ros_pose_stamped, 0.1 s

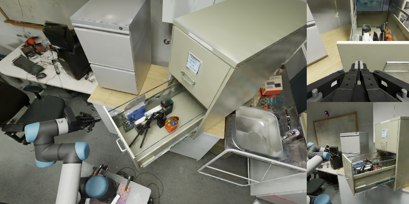R 285 72 413, 71 -49 -51, -57 -82 0, 1. Camera 20 -354 1150, 53 20 -82, 35 -94 0
pose: {position: {x: 0.2848, y: 0.0721, z: 0.4134}, orientation: {x: 0.829, y: -0.260, z: 0.472, w: 0.147}}
gripper: {position: 0.0010}

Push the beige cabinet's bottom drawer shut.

pose: {position: {x: 0.2692, y: 0.0631, z: 0.4047}, orientation: {x: 0.822, y: -0.269, z: 0.477, w: 0.156}}
gripper: {position: 0.0000}
